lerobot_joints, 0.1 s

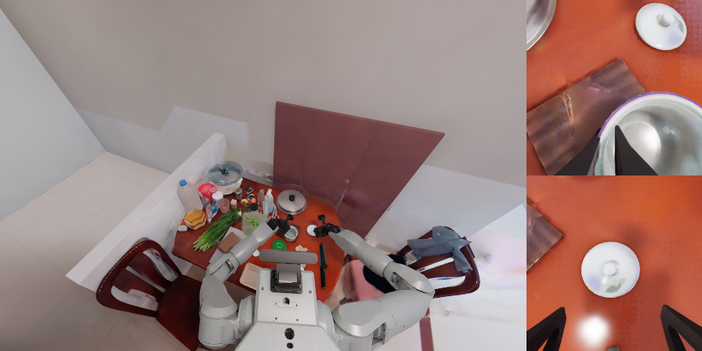R joints -50 -64 77 98 -82 -34 -15, 616 -291 106, 52 22 -82, 38 -92 -1, 80. L joints 34 20 -52 -80 27 46 19, 637 -77 70, 33 -57 -75, -82 -57 7, 10. Camera -97 57 1383, 69 4 -72, 6 -100 -1
{"right_j1.pos": -50.3, "right_j2.pos": -63.5, "right_j3.pos": 77.3, "right_j4.pos": 97.9, "right_j5.pos": -82.4, "right_j6.pos": -33.8, "right_j7.pos": -15.3, "right_grip.pos": 89, "left_j1.pos": 33.5, "left_j2.pos": 20.4, "left_j3.pos": -52.4, "left_j4.pos": -79.8, "left_j5.pos": 27.0, "left_j6.pos": 46.4, "left_j7.pos": 19.5, "left_grip.pos": 12}

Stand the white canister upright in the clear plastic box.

{"right_j1.pos": -50.3, "right_j2.pos": -63.6, "right_j3.pos": 77.2, "right_j4.pos": 97.9, "right_j5.pos": -82.5, "right_j6.pos": -33.5, "right_j7.pos": -15.2, "right_grip.pos": 90, "left_j1.pos": 33.7, "left_j2.pos": 20.6, "left_j3.pos": -52.3, "left_j4.pos": -79.8, "left_j5.pos": 27.0, "left_j6.pos": 46.5, "left_j7.pos": 19.7, "left_grip.pos": 0}
